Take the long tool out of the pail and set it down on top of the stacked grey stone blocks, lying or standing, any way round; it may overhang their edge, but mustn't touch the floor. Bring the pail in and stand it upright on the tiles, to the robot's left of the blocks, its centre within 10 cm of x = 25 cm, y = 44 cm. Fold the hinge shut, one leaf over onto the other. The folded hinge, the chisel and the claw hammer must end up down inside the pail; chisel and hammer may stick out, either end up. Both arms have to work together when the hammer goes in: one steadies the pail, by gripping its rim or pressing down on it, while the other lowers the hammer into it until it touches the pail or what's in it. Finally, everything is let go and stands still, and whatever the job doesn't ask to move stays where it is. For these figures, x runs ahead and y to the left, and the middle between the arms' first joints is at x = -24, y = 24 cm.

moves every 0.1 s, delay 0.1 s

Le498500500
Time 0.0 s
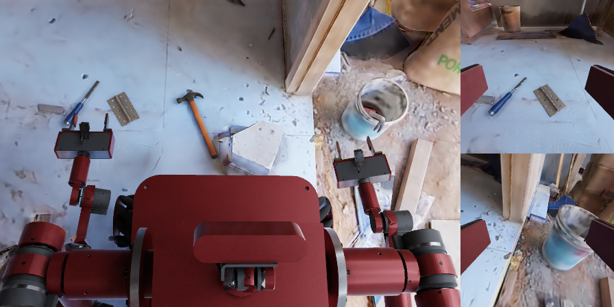C575 R616804345499537593596475511092e637786200 L404804363497538593600502502092e406797218

R498503498 L499502499500501501500e494499499
R498503498 L497504498499502502500e488498498
R499502499 L495506498499503504500e482497498
L494507497499504505500e476496497
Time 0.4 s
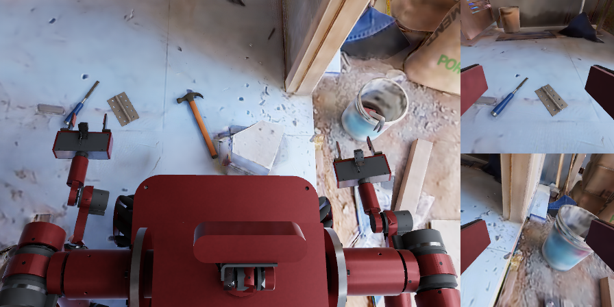C575 R616804345499537593596475511092e637786200 L403804363498538593600506499092e400796218

L492509496498505506500e470494497
L489510496498506508500e464491497
L488510495497507509500e459488498
L486510494497508509500e454485499
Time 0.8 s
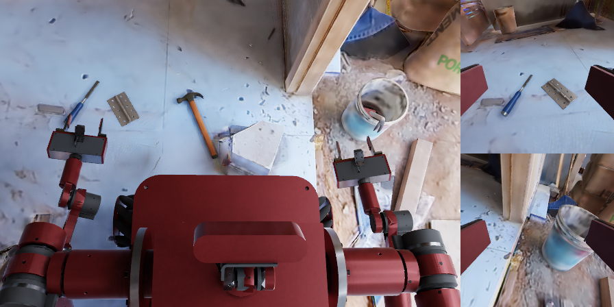C575 R616804345499537593596475511092e637786200 L398808361502540591598518490092e385792217

L484511494497509510500e451481499
L482511494496510512500e448476502
L482511494496510512500e446472505
L480510494496511513500e445467508
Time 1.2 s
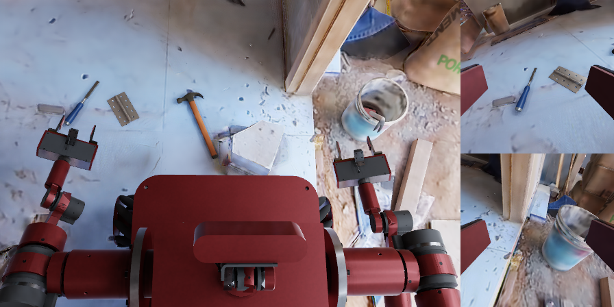C575 R616804345499537593596475511092e637786200 L391812359507546589591533476092e364782218

L479510494495512513500e445462511
L478508495494512514500e445457516
L478507495494513514500e448453520
L478506496494514514500e451448524
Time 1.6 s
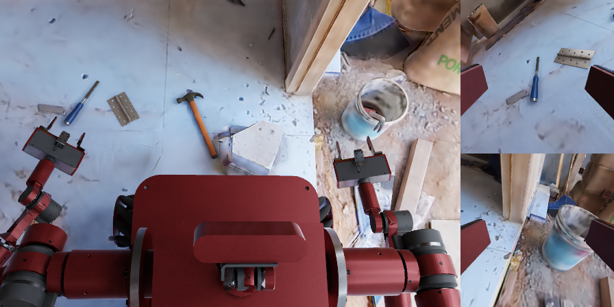C575 R616804345499537593596475511092e637786200 L382815356513555583576548457092e341764224

L478504498494514515500e454444530
L480502499494514515500e461442535
L481501501493515515500e466439541
L482500503493515514500e473438545
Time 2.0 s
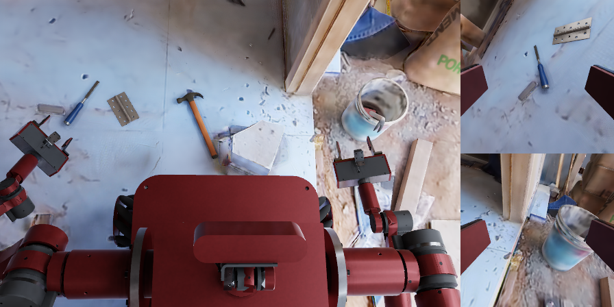C575 R616804345499537593596475511092e637786200 L373816356517565574553557437092e324739239

L484498504493515515500e480437550
L487497506492515515500e489438553
L490496509492515514500e497439557
L493495511493516514500e505440560
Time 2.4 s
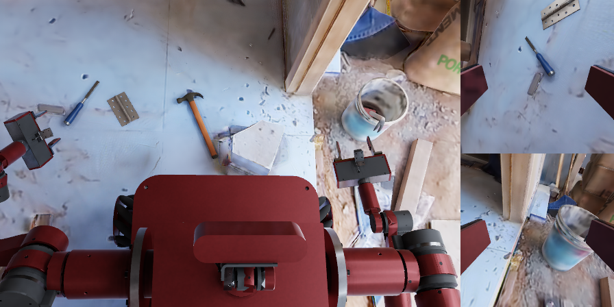C575 R616804345499537593596475511092e637786200 L367814360516576563524559423092e319713261

L500495512493517515500e514446561
L501495512493515514500e522449560
L506493516493516514500e530451562
L510496514493516513500e537458559
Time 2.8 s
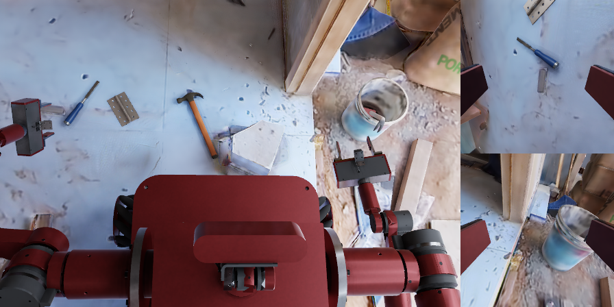C575 R616804345499537593596475511092e637786200 L368812364513586550491551414092e327690287

L514497514493515513500e544462558
L518499513493515513500e550468555
L522499513494515511500e554473551
L524501512494515511500e557478547
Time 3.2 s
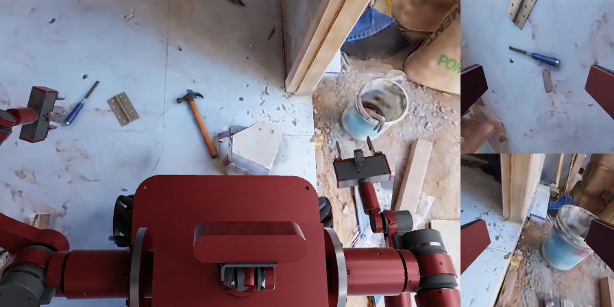C575 R616804345499537593596475511092e637786200 L375812369507591540466540415092e344677308

L527503510494515511500e560484543
L530505508494514510500e561489538
L531506506495514509500e560493532
L532507505496513509500e560496527
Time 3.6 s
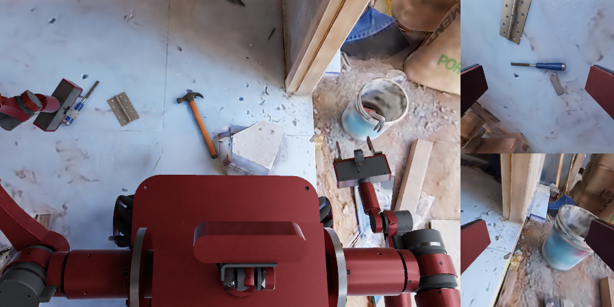C575 R616804345499537593596475511092e637786200 L389813373500595530441524423092e373670327

L531508502495513508500e558500522
L532509500495512507500e555502518
L531509499496511507500e553504514
L528510497497510506500e547506510
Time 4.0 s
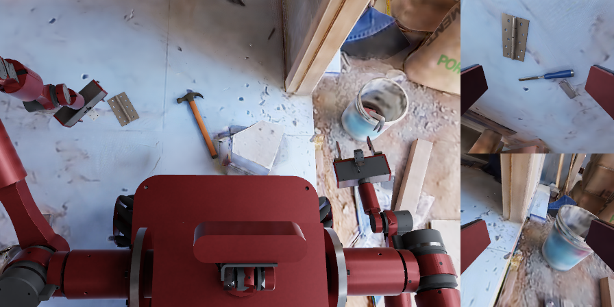C575 R616804345499537593596475511092e637786200 L403817373494597524426511434092e397670335

L526509496497510506500e542506507
L524508496497508505500e538506505
L521507496498507504500e532506503
L517507496498505503500e526506502
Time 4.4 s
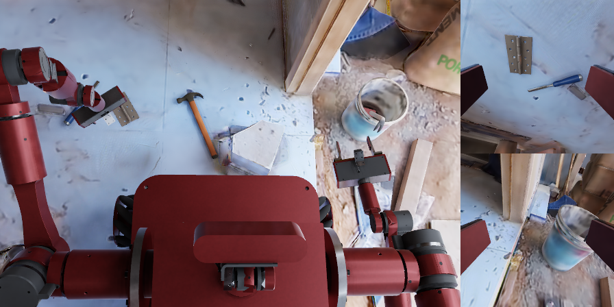C575 R616804345499537593596475511092e637786200 L413821371490597521417503444092e414672338

L513506497498504502500e520505501
L509504498499503501500e514503500
L505502499e509501500
Le505500500
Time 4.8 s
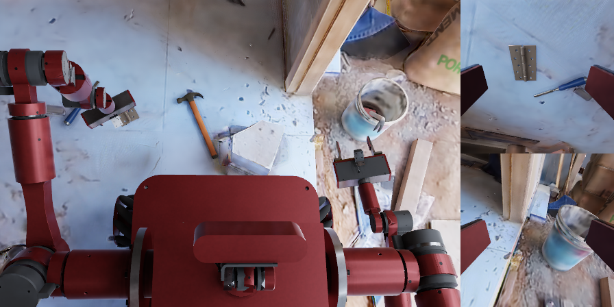C575 R616804345499537593596475511092e637786200 L418823370489597519415500448092e420674338

hold
hold
hold
hold
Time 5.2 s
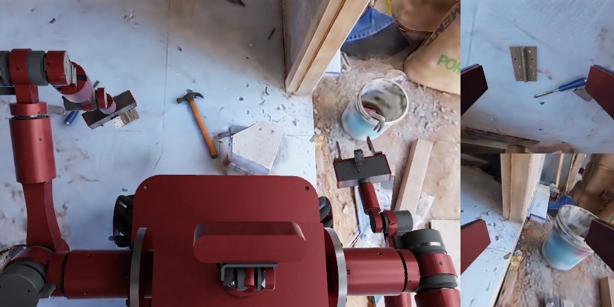C575 R616804345499537593596475511092e637786200 L418823370489597519415500448092e421675339

L499512508501500501489
L499525516502500502489
L500538521503500502479
L500546524504500502481
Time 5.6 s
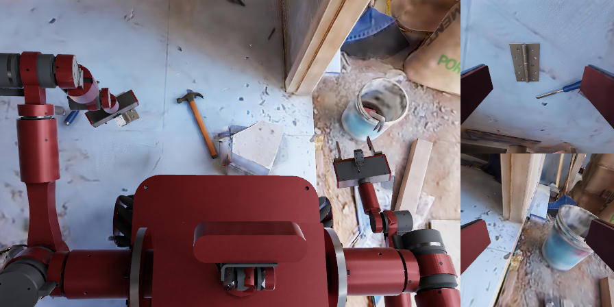C575 R616804345499537593596475511092e637786200 L418832377487597522414500448068e424685340

L499549524504500503477
L499549525504500503481
L499546520503500502483
L500542514502500501487
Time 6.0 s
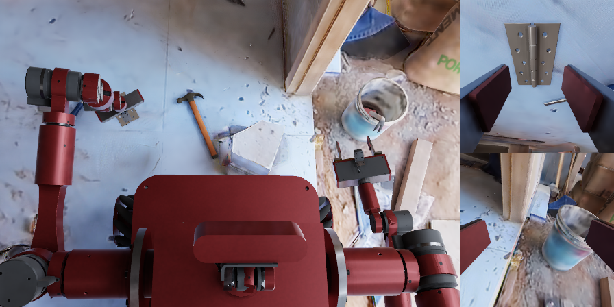C575 R616804345499537593596475511092e637786200 L418852388483594529414501448038e429706341

L500532507
L500523501
L500512498
L500503499
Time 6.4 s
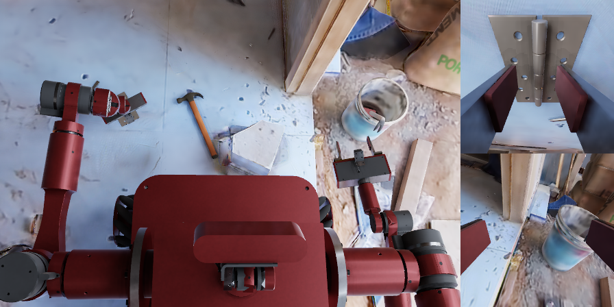C575 R616804345499537593596475511092e637786200 L418863390483594529414501448035e430718340

hold
hold
L499501501500499500494
L499502501500498500494
L498503501
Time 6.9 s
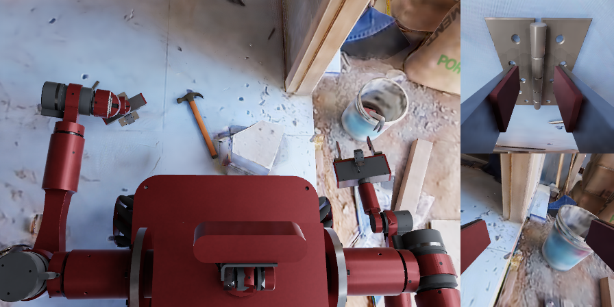C575 R616804345499537593596475511092e637786200 L417863390482594529415501447030e430720340

L498504501500499500500
L499504500
L499503500500499500500
L499503501
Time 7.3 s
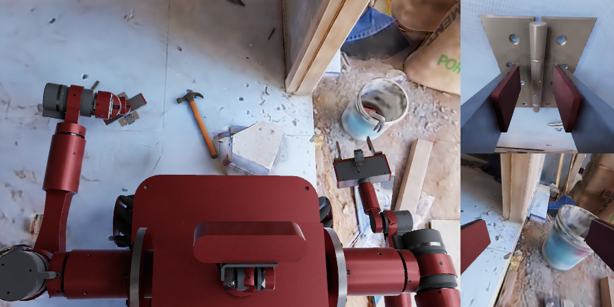C575 R616804345499537593596475511092e637786200 L417864390482594529416501446030e430721340

L500504500
L500504499
L500503500
L500503500
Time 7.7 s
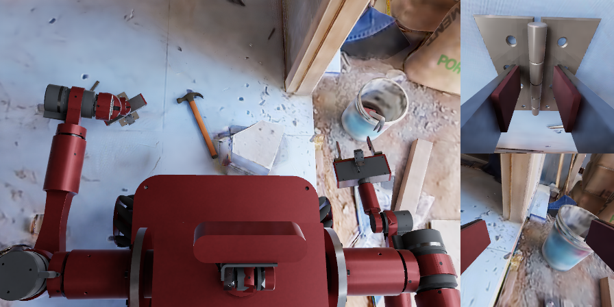C575 R616804345499537593596475511092e637786200 L417866390482594529416501446029e430722339

L499503500
L500502500
L500500500
L500500500
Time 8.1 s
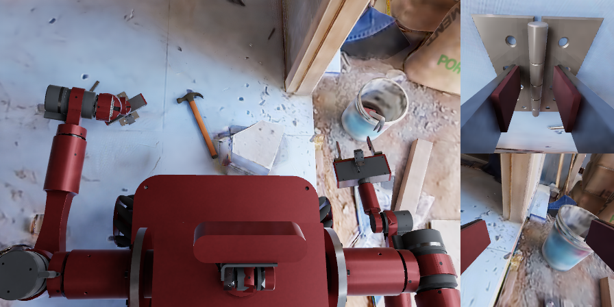C575 R616804345499537593596475511092e637786200 L417866391482594529416501446029e430723339

L500500499
L500499499
hold
L500500500500500500471
L500500500500500500471
L500500500500500500490
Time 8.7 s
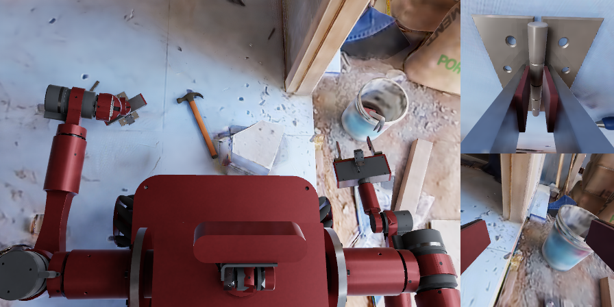C575 R616804345499537593596475511092e637786200 L417866390482594530416501446011e430722340

L500500501500500500489
L500500500500500500489
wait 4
L500487500498496499490
L499473500497491498490
L501468500495482494490
L503467497493474489490
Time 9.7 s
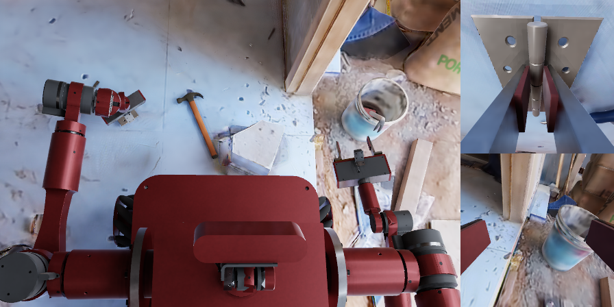C575 R616804345499537593596475511092e637786200 L417858389483596521425501434012e430715341

L506473494492470486490
L507479493491467485490
L507481493492467483490
L507482493493467482490
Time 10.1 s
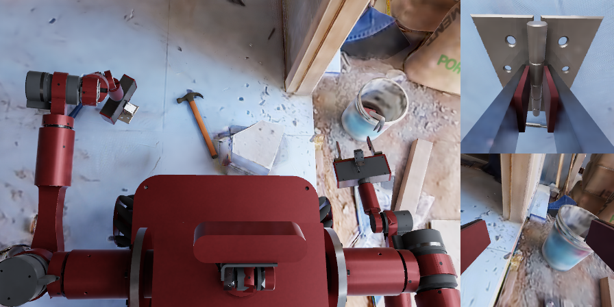C575 R616804345499537593596475511092e637786200 L420848386500600504466503406012e420706342

L507485493497469478490
L508489492501471475490
L508490493503471473490
L507491493505472472490
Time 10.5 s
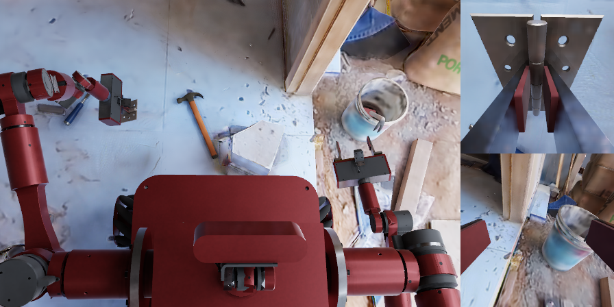C575 R616804345499537593596475511092e637786200 L425842383534593510513506401012e390706337

L506492493506472472490
L505493493506473472490
L507499493510478472490
L500504494508488484490
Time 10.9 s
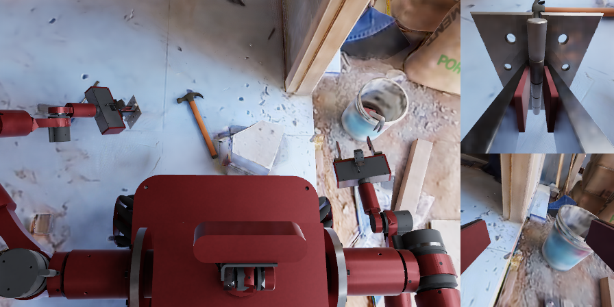C575 R616804345499537593596475511092e637786200 L430838381562569538549505413011e354727313

L501509489508488482490
L508504495518485474490
L509511490521484472490
L509514488519486474490
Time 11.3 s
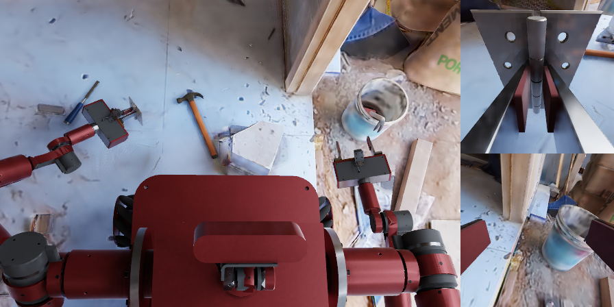C575 R616804345499537593596475511092e637786200 L431840380569534564567505426011e350758289

L511508491518488476490
L510511496512493484490
L509515498507497491490
L507513501504498496490
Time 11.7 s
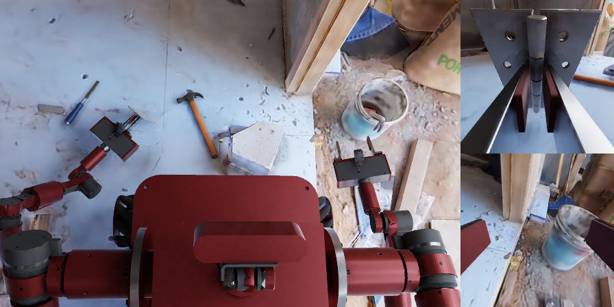C575 R616804345499537593596475511092e637786200 L434844379565502576576501435011e366777281

L505512502
L502507502501500499514
L501501501501500499508
hold
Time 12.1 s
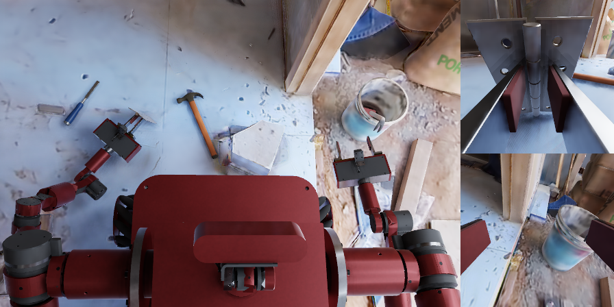C575 R616804345499537593596475511092e637786200 L435847379564500577577500436021e374782282

hold
hold
hold
hold
L494504492498500501500
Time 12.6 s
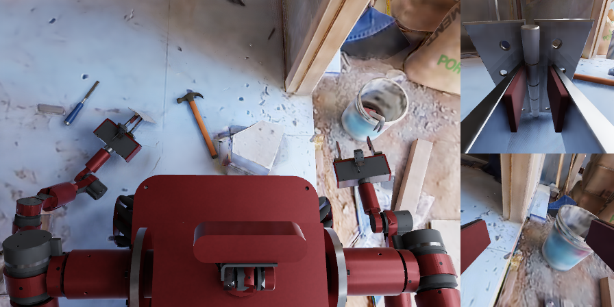C575 R616804345499537593596475511092e637786200 L435847379564500577577500436019e373781281

L487509484497500503500
L483515480494500506500
L481519479491500508500
L483521482488500510500
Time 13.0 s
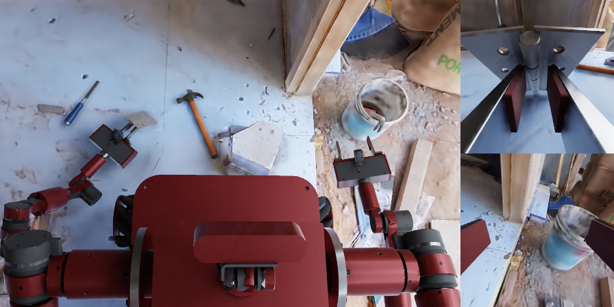C575 R616804345499537593596475511092e637786200 L430853371564512576577500436019e365778278

L485522484485500512500
L486520486485500512500
L487518488485500512500
L486511485489500510500
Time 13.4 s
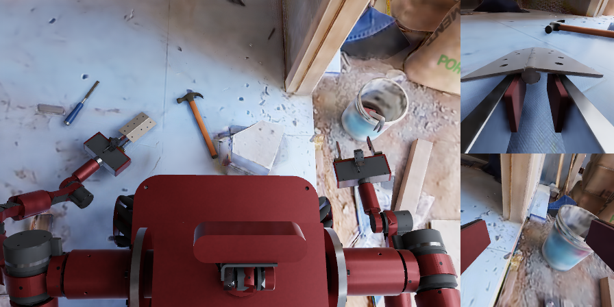C575 R616804345499537593596475511092e637786200 L424863364559540570576500435019e353771273

L484502483493500506500
L484500483494500505508
L484501483494500505508
L486501484496499502540
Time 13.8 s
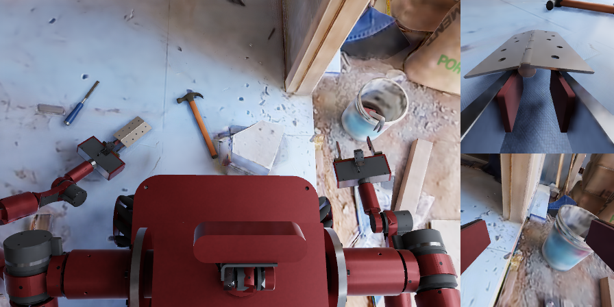C575 R616804345499537593596475511092e637786200 L418863358555552565576500435026e346766269

L488500486499499500540
L493500492500500501540
L498500498500500501525
hold
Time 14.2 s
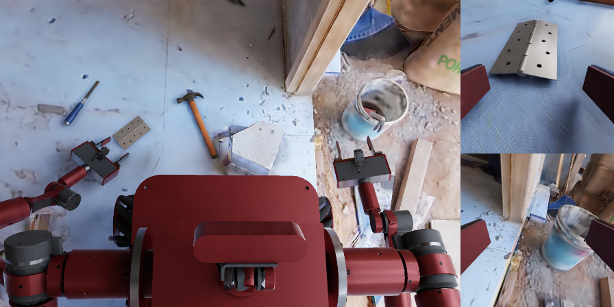C575 R616804345499537593596475511092e637786200 L414863354554553565577501436092e343764266

hold
hold
hold
L498500504504505495500
L495500508509509491500
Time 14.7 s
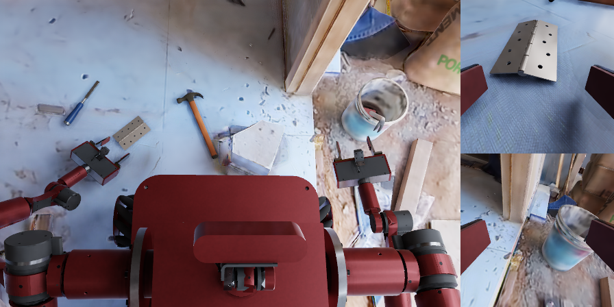C575 R616804345499537593596475511092e637786200 L414863354558549565576497435092e345765268

L498499513511511493500
L502501513509509493500
L508501512505505496500
L511502510
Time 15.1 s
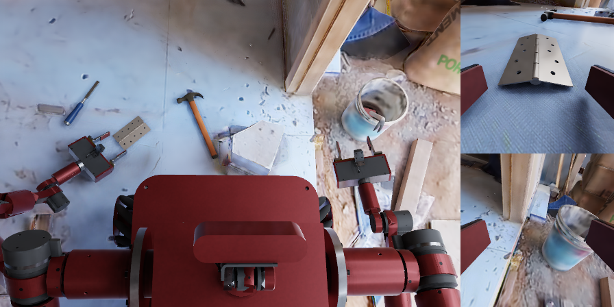C575 R616804345499537593596475511092e637786200 L413864360569536563567500426092e351767277

L507501506
L502500501
hold
hold
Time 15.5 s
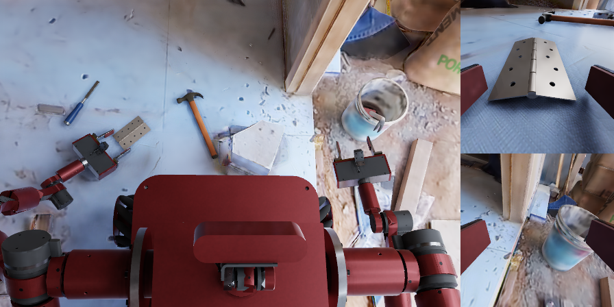C575 R616804345499537593596475511092e637786200 L416864361569535563567500426092e353769279

L500501500
hold
L500502500
L500502500
L500502500
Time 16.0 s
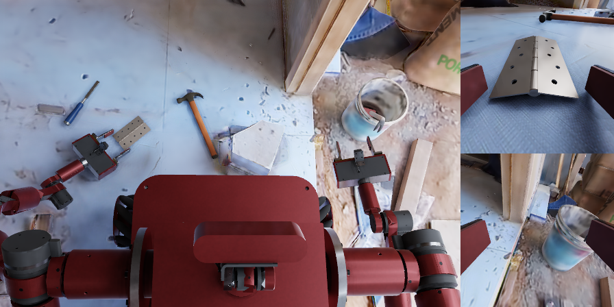C575 R616804345499537593596475511092e637786200 L416864361569536563567500426092e353769279

L500502500
L501502500
L500502500
L500502500
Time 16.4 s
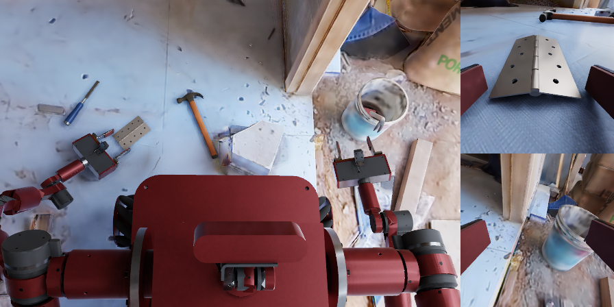C575 R616804345499537593596475511092e637786200 L416865361569535563567500426092e354769279

L500502500
L500502500
L500500500
L500500500
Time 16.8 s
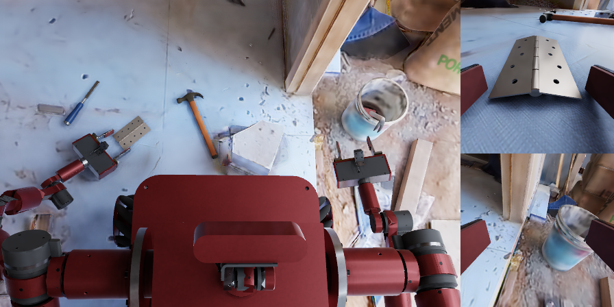C575 R616804345499537593596475511092e637786200 L416865362569535563567500426092e354770280

L499500500
L500500499
hold
L500500500500500500460
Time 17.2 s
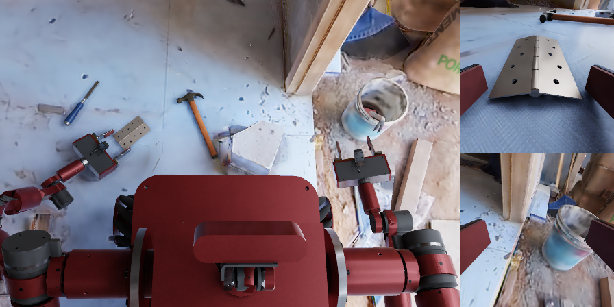C575 R616804345499537593596475511092e637786200 L416865362569535563567500426092e354770280

L500500500500500500460
L500500500500500500460
L500500500500500500460
L500500499500500500460
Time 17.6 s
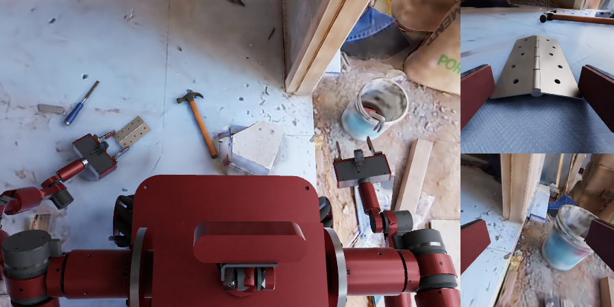C575 R616804345499537593596475511092e637786200 L416865362569535563567500426077e354769280

L500500500497500503490
L500500501494500507490
L500500501493500508490
L499500501493500507490
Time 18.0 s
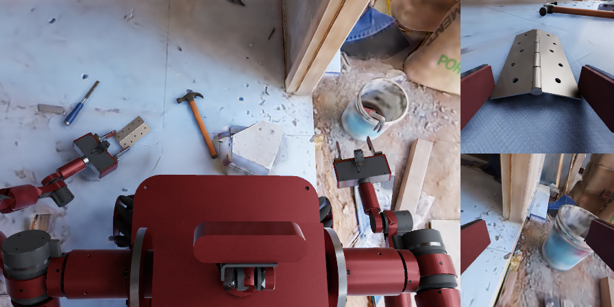C575 R616804345499537593596475511092e637786200 L416865362566545560567500426071e350766280

L499499501497500504460
L500500500500500500500
L500500500500500500507
L500503497498500502511
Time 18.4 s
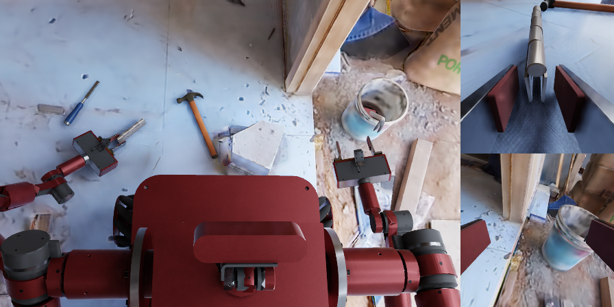C575 R616804345499537593596475511092e637786200 L417865361565547559567500426040e349763280

hold
hold
hold
L498500502
L497499504
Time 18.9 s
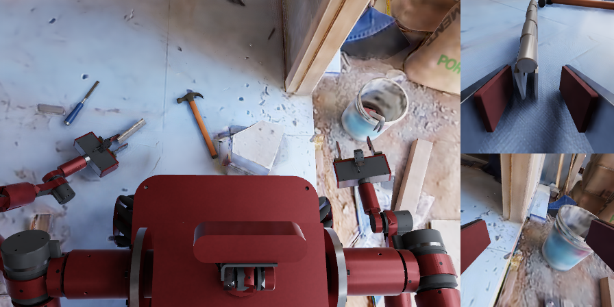C575 R616804345499537593596475511092e637786200 L417865361565548559567500426043e348763280

L498499503500500500460
L499499501500500500460
L500500500500500500482
L500500500500500500490
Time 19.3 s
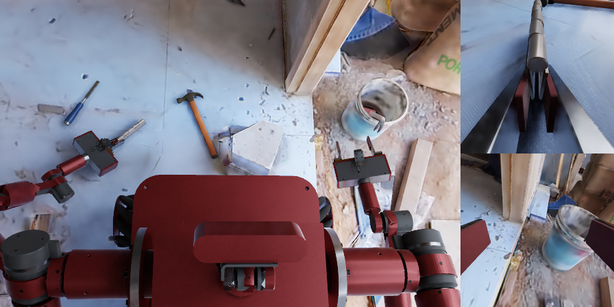C575 R616804345499537593596475511092e637786200 L416865362565548559567500426011e348763281

L500499500500500500490
L500500500500500500490
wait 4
L499499503e500499501
L495495510500499501490e498495504
L491490519499497503490e495490507
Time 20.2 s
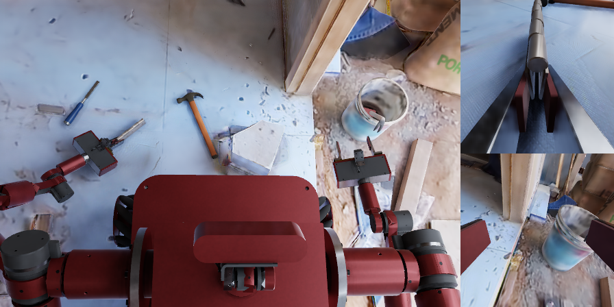C575 R616804345499537593596475511092e637786200 L415865363564549558567500426011e348761282

L486485528499495504490e493486510
L483479535498495505490e492482512
L480473539497494506490e490477514
L478467541497493506490e489473515
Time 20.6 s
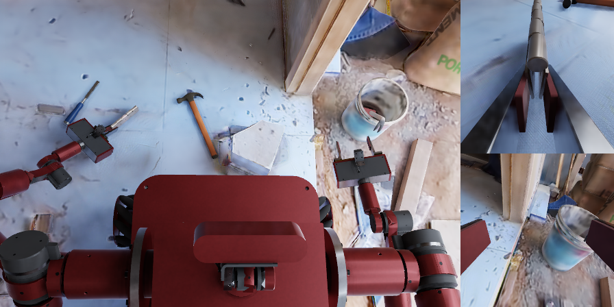C575 R616804345499537593596475511092e637786200 L408857377555557561573503431011e345754287

L478461539496493505490e488470514
L479455537495494505490e487467512
L480451531494495506490e487465510
L483446524494495505490e486463508
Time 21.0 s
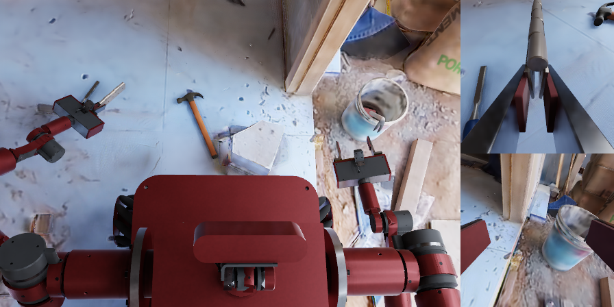C575 R616804345499537593596475511092e637786200 L399839391544567560578504438011e339740291

L486445515492496504490e487462505
L488443507492498504490e487462502
L493441499491499503490e487463498
L496440491491501503490e488465495
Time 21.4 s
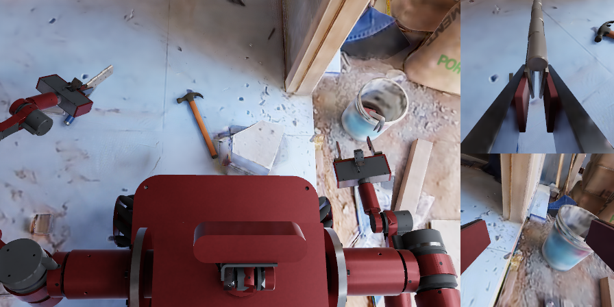C575 R616804345499537593596475511092e637786200 L394816394537577552580501441011e334725292

L498443483491502502490e488468492
L501444477491503502490e489470491
L501449472492504503490e490473489
L502452470493505503490e491476488
